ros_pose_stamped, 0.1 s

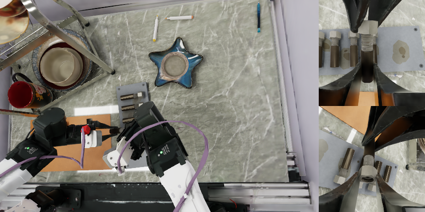R 279 -10 137, -9 84 -54, 74 42 52, 29. L 274 47 111, 10 -87 -48, -99 -12 0, 21. Camera 304 -194 707, 10 15 -98, 3 -99 -14
right_pose: {position: {x: 0.2795, y: -0.0099, z: 0.1369}, orientation: {x: -0.339, y: -0.809, z: -0.421, w: 0.231}}
right_gripper: {position: 0.0290}
left_pose: {position: {x: 0.2741, y: 0.0471, z: 0.1110}, orientation: {x: 0.643, y: -0.573, z: 0.379, w: 0.338}}
left_gripper: {position: 0.0205}

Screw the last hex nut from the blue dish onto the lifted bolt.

right_pose: {position: {x: 0.2782, y: -0.0032, z: 0.1347}, orientation: {x: -0.397, y: -0.778, z: -0.404, w: 0.271}}
right_gripper: {position: 0.0000}
left_pose: {position: {x: 0.2772, y: 0.0482, z: 0.1118}, orientation: {x: 0.643, y: -0.573, z: 0.383, w: 0.335}}
left_gripper: {position: 0.0002}
